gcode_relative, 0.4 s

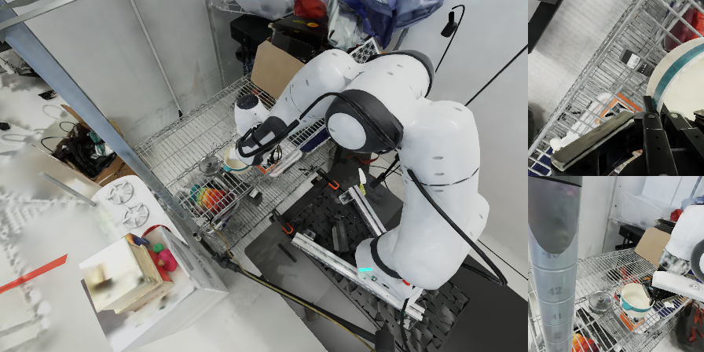R 585 64 72, 0 0 -100, 74 67 0, 4. Camera 145 370 961, 35 -29 -89, -64 -76 0

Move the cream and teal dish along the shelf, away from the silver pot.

G91 G1 X3.2 Y-10.5 Z-0.3 A-0.1 B0.0 C-1.2 S0.0
